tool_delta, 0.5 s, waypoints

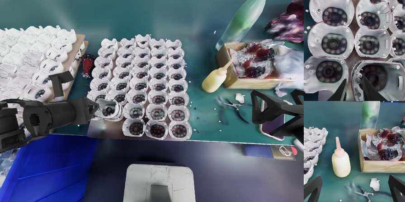R 291 234 115, 3 35 94, 100 -2 -3, 89. L -203 332 125, 19 85 49, 97 -22 1, 21. Camera 424, -2 92 40, 100 2 0

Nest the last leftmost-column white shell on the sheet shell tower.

R499498499 L515491469500500500501
